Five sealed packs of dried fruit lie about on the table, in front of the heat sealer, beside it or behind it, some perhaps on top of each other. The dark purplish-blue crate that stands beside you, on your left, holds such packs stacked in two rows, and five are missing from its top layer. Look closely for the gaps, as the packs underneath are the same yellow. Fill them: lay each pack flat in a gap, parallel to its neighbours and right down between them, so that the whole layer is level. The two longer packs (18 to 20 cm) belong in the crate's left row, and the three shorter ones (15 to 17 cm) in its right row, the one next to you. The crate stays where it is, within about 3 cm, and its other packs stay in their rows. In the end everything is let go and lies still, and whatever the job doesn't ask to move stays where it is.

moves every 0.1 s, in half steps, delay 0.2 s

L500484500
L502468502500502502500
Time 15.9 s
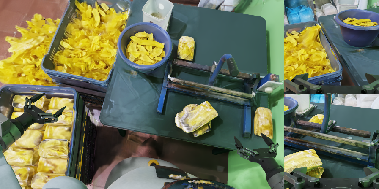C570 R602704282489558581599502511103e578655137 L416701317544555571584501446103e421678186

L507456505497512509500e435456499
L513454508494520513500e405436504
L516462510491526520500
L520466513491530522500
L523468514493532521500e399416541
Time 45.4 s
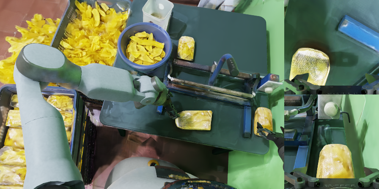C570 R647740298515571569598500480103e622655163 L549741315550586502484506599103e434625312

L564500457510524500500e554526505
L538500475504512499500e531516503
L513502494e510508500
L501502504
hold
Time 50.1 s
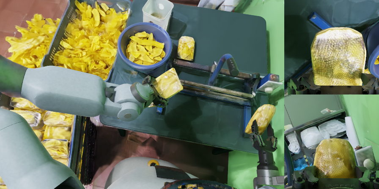C570 R623711297511507599593535487073e591663147 L522696325541580543447482583085e408599299

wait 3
L491502510498494498490e493502495
L467508534493478493490e475514484
L429520571489454486490e449528464
L381534601485432480490e428542443
L326554610480412479490e414548421
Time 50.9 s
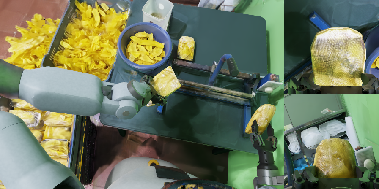C570 R623710297511507599593535487073e591663147 L516697331539580546434489574085e402602293

L267572608480396479490e408550400
L212588583481384481490e410546377
L308558540488428492490e448526421
L282564508489424496490e453522413
L198580467487394492490e444520371
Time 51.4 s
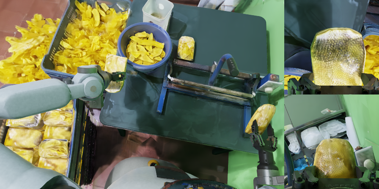C570 R623710297511507599593535487073e591663147 L462713352509584554400509502085e383611271

L251570467488422500490e459512399
L263560426490424502490e472504403
L210558368490398502490e473498373
L262550384489424506490e482496402
L304530371491436508490e492492414
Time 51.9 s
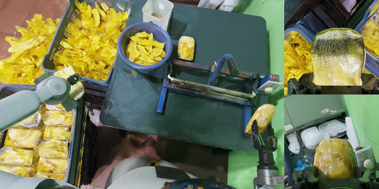C570 R623710297511507599593535487073e591663147 L390731332470589535436508424085e374614245

L289520331493420509490e495488397
L330520358491442510490e499490423
L380506378493456507490e503488443
L392498378497454507490e505486442
L399498383493460509490e506488448
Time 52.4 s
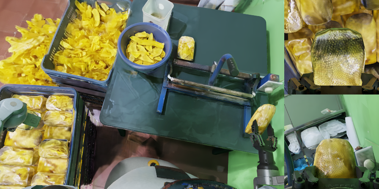C570 R623710297511507599593535487073e591663147 L357734304455588514475502403085e372612225

L460498454497484505490e503496483
L491498495
L494500499
L494500499
L494500499
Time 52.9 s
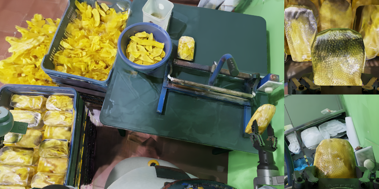C570 R623710297511507599593535487073e591663147 L344734289450587502493499400085e373610219

L496500501
hold
R487504506500496500490e501504504
R451514524500486500490e498520514
R399530549498472502490e497540533
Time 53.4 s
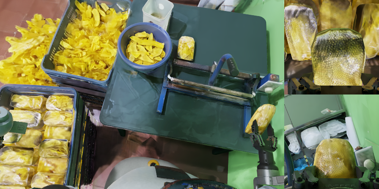C570 R623710298511506599593535488073e591665149 L344734289450587502493499400085e373610219

R350542572498462502490e492560550
R303544586498450500490e490574571
R264540590498438498490e491582589
R238532584499430494490e492584609
R220526569500424490490e491582627
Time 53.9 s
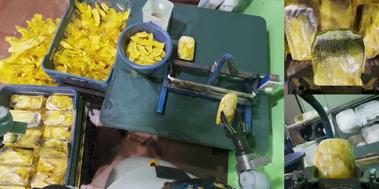C570 R580720315471509595591534524073e590678163 L344734289450587502493499400085e373610219

R218522549499420484490e492574643
R231522527500418476490e492560656
R260522508501420467490e493546663
R300528493500426462490e493528663
R346532487501432455490e495512661
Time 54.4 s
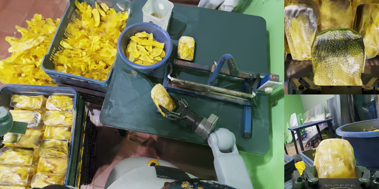C570 R512728325418523553557519580072e588694197 L344734289450587502493499400084e373610219

R389536490502442451490e495496653
R431536497502452451490e495486639
R462532502503462455490e494478619
R483524509504472461490e494476596
R493516509503480469490e495478570
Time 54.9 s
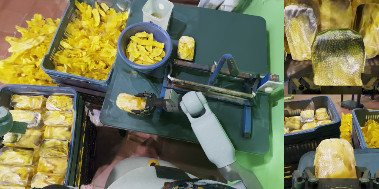C570 R487737323423562510515502599072e587694232 L344734289450587502493499400084e373610219

R497510507501488482490e497486543
R496504503501496494490e499494516
R498504498
R497504496
R497502496
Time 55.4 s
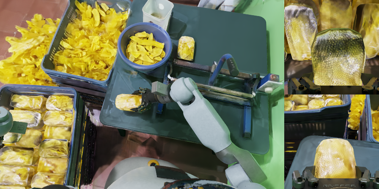C570 R487739325430571507508499600072e587691243 L344734289450587502493499400084e373610219

R497502496
R497502496
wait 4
R500526500 L502528500
R500552500 L504558501
R501556496 L503572495
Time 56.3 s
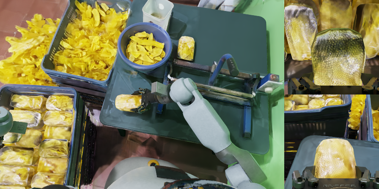C570 R487740325429571507508498600072e587691243 L344736290450587503493500400084e373611221

R500544498 L497570494e497520555
R500526500500500500533e510494511 L493570497e500518563
R500516500500500500533e516490511 L494570499
R504508501500500498526 L494562501
R505502503500500498509 L491558495
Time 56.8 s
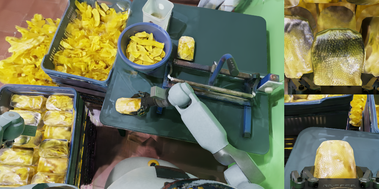C570 R486750324429570506508500600095e586692243 L345755290451587503494500400084e373614237

R502478502 L490548491
R502454502 L488536492
R506446509510506509500e531494489 L493522493498500502514
R513452516517512515500e536500463 L495514495498500500507
R525470514517516519500 L497508494500500500505e508496525
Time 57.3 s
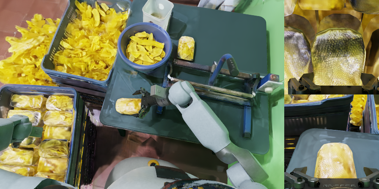C570 R486743325428569509510498599103e589691241 L345766290450587503494499400085e376615255

R521470515520518523500 L498504498e508494523
R525472518520522523500 L498482498
R527470518520522523500 L500466502
R528468520520522523500 L507456495
R532470521520524523500 L510450498
